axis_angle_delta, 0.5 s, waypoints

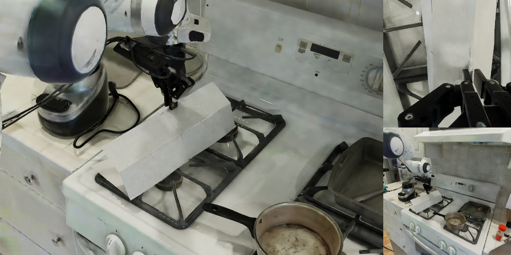R 549 364 136, -1 -2 -100, -16 99 -2, 8. Camera 66 -388 804, 45 62 -64, 81 -58 0

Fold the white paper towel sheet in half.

position: 0.0 2.6 -2.1; rotation: 0.99 -0.16 -0.01 0.7; gripper: 0.0
